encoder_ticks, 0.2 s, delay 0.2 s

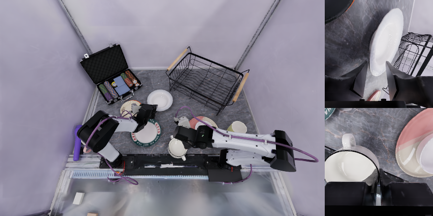R joints 72 71 49 -51 18 43, 96 -90 95, 37 19 -91, 45 -90 0, 5. L joints -36 95 31 27 -23 -99, 342 91 48, 81 -13 -56, 54 -20 82, 39. Camera -110 15 851, 49 3 -87, 1 -100 -3
2866,2854,2605,1473,2247,2540,5,1634,3126,2398,2353,1792,917,39

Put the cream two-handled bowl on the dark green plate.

2866,2854,2605,1473,2250,2545,0,1604,2959,2356,2172,1765,890,38
